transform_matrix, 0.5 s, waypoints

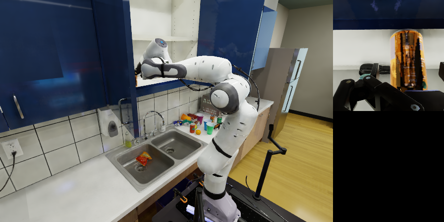R 630 54 712, 78 0 -62, -1 100 0, 88. Camera -299 621 907, 68 -62 -38, -67 -74 0
matrix: -0.620 -0.008 0.785 0.630 -0.009 1.000 0.003 0.054 -0.785 -0.005 -0.620 0.712; gripper: 0.088

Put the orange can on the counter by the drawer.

matrix: -0.616 -0.015 0.788 0.666 -0.011 1.000 0.011 0.056 -0.788 -0.001 -0.616 0.710; gripper: 0.044
